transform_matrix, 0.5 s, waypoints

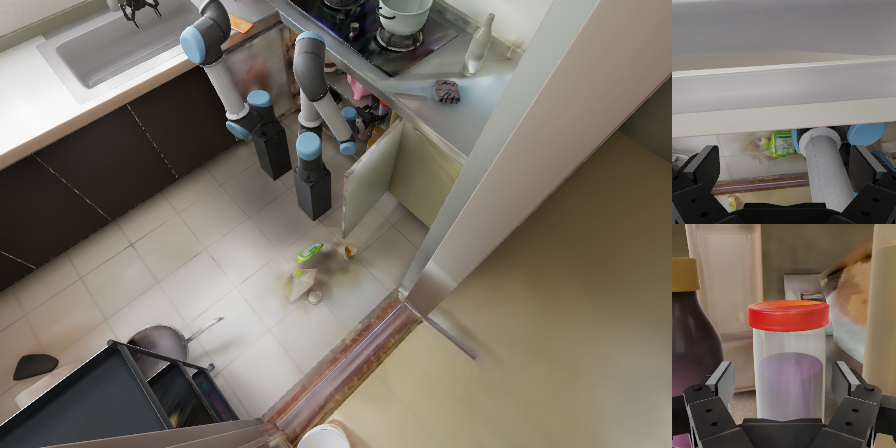R 467 -201 68, 100 3 -4, 3 -100 -2, 66. L -247 527 496, 5 -46 -89, 100 -4 8, 85. Camera -623 -1073 1486, 30 33 -89, 75 -66 0
right matrix: 0.036 0.028 0.999 0.467 -0.020 -0.999 0.029 -0.201 0.999 -0.021 -0.035 0.068; gripper: 0.066
left matrix: 0.068 0.996 0.050 -0.247 0.890 -0.037 -0.455 0.527 -0.452 0.075 -0.889 0.496; gripper: 0.085

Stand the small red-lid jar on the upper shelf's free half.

right matrix: 0.038 0.284 0.958 0.415 -0.062 -0.956 0.285 -0.176 0.997 -0.070 -0.018 0.080
left matrix: 0.067 0.996 0.050 -0.247 0.890 -0.037 -0.455 0.527 -0.451 0.075 -0.889 0.496
